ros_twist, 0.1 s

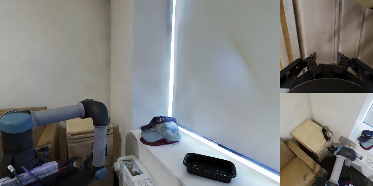R 634 147 -173, 55 75 -37, -22 -30 -93, 68. Camera -382 -807 506, 88 45 -13, 46 -89 2

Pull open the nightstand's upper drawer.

twist: {linear: {x: 0.011, y: 0.004, z: 0.047}, angular: {x: 0.10, y: -0.08, z: 0.00}}
gripper: {position: 0.085}
